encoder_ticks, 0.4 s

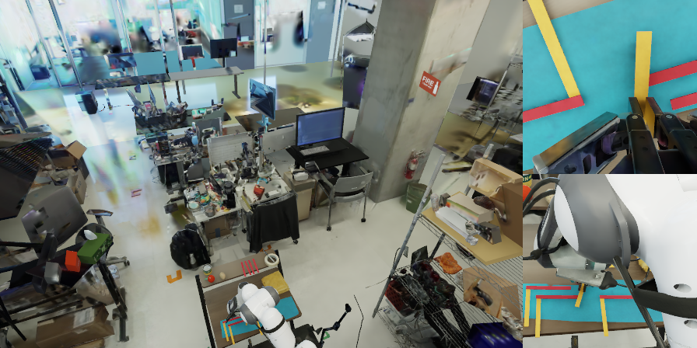R joints 27 44 -14 -116 23 158 13, 554 107 39, -2 -1 -100, 30 95 -2, 11. Camera -528 370 2040, 77 -27 -57, -33 -95 0
2351,2553,1892,725,2305,3840,2199,11

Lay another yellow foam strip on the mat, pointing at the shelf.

2280,2479,1947,594,2261,3926,1993,0
